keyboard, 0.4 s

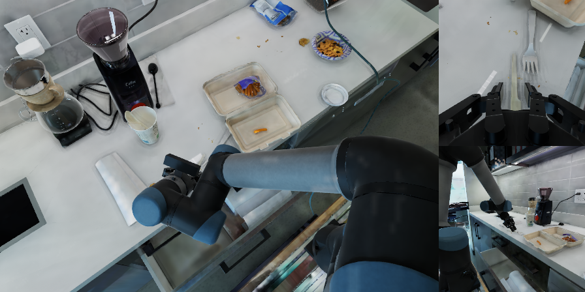R -79 816 308, 24 79 57, 92 1 -39, 33. Camera 841, 0 90 44, 100 0 0

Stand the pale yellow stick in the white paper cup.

> a1 x33
